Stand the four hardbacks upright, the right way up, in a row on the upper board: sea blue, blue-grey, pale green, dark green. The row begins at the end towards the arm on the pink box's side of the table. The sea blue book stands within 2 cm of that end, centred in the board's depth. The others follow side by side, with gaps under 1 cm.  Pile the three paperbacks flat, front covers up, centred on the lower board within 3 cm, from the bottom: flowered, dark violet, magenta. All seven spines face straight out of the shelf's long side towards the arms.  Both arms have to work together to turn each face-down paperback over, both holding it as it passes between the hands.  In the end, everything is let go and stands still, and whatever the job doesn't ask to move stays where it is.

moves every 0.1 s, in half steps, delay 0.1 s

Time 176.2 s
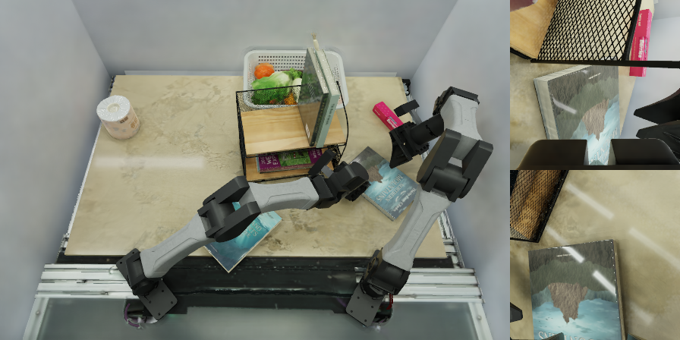C561 R610720380450586508574538555068 L589721361559555559544417534000

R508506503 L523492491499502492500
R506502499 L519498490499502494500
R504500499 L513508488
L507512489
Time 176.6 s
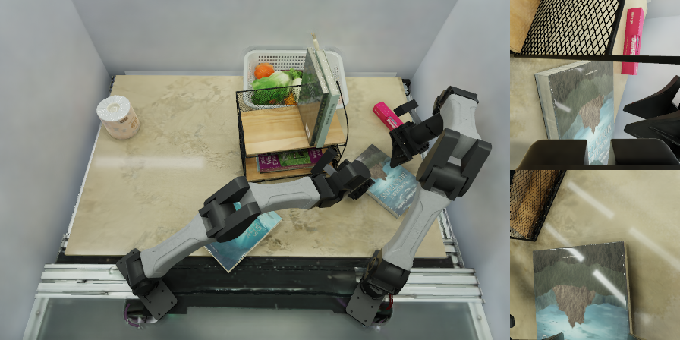C561 R611721381450586507574538556068 L591718362561552560540415534000

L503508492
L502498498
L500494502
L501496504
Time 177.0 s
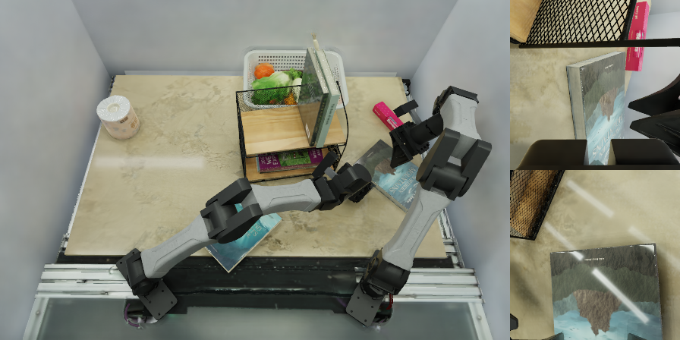C561 R611721380451587506574538556068 L592720360562553559540415534000

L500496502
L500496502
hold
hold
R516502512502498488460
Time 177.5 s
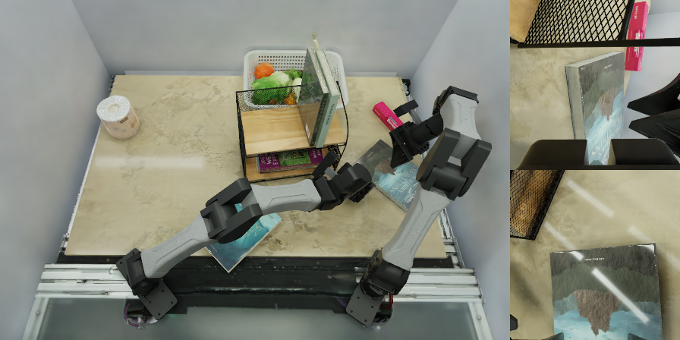C561 R611721380451587506574538556068 L592720360562552559540415534000

R533504524503496475460
R544506533504494465460
R549510536503492459469
R551514534503492459490
